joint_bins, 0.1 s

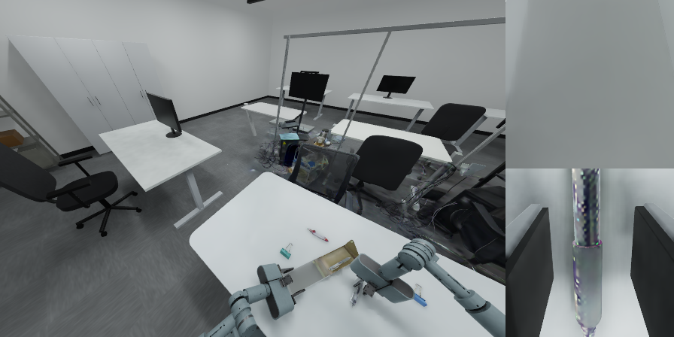R joints 130 -39 -114 -105 54 97 -106, 373 -463 26, 0 0 -100, 73 68 0, 29. L joints -100 -103 150 -89 2 38 19, 395 -189 25, 29 -78 -55, -94 -35 0, 75. Base. Camera 212 1 797, 79 0 -62, 0 -100 0

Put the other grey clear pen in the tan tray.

127 128 127 129 127 127 128 69 128 128 128 128 128 128 128 97 128 128 128
